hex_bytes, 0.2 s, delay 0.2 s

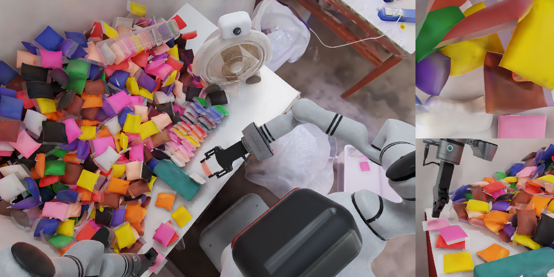R 5 765 112, -80 44 -40, -48 -7 87, 48. L -168 811 -170, 19 97 -16, 64 0 77, 0. Camera 849, 0 97 26, 100 0 0

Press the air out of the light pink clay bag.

7DF7F885E87A74E7BE92080F80482F800800800FFF
